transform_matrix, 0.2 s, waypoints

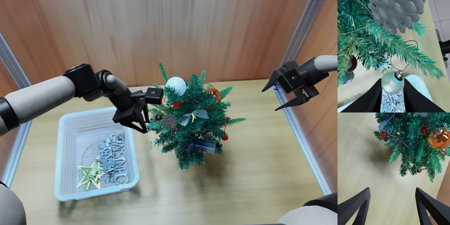R 434 -305 382, 3 54 -84, 82 46 33, 57. L 421 38 280, -21 -48 -85, -97 21 11, 26. Camera -17 -12 882, 63 -3 -78, -3 -100 1
right matrix: -0.565 0.825 0.029 0.434 0.701 0.461 0.544 -0.305 0.435 0.328 -0.839 0.382; gripper: 0.057
left matrix: -0.127 -0.970 -0.206 0.421 -0.851 0.213 -0.480 0.038 0.509 0.115 -0.853 0.280; gripper: 0.026

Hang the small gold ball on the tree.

right matrix: -0.564 0.825 0.029 0.434 0.701 0.460 0.545 -0.305 0.436 0.328 -0.838 0.382; gripper: 0.059
left matrix: -0.120 -0.969 -0.217 0.420 -0.851 0.213 -0.481 0.036 0.512 0.126 -0.850 0.273; gripper: 0.017
